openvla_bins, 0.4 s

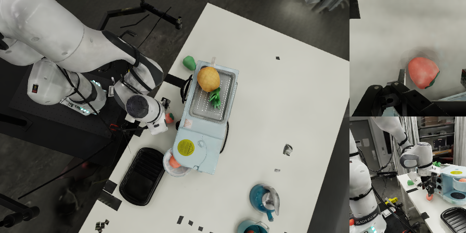R -51 -7 904, 17 7 98, 41 -91 -1, 78. Camera 947, 0 -23 -97

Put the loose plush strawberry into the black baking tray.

125 127 123 113 131 54 226
